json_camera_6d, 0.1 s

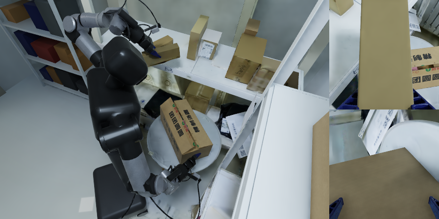R 218 334 1202, 72 -24 65, -34 70 63, 103. L -32 -326 1036, 71 36 61, 20 72 -66, 49. Camera 1228, 0 -65 -76
{"right": {"position": [0.218, 0.334, 1.202], "rotation": [0.602, 0.677, -0.423, -0.338, 0.696, 0.634], "gripper": 0.103}, "left": {"position": [-0.032, -0.326, 1.036], "rotation": [0.677, -0.593, -0.436, 0.203, 0.720, -0.664], "gripper": 0.049}}

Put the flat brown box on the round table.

{"right": {"position": [0.218, 0.334, 1.202], "rotation": [0.602, 0.678, -0.422, -0.338, 0.695, 0.634], "gripper": 0.103}, "left": {"position": [0.009, -0.268, 1.039], "rotation": [0.715, -0.507, -0.482, -0.002, 0.688, -0.726], "gripper": 0.006}}
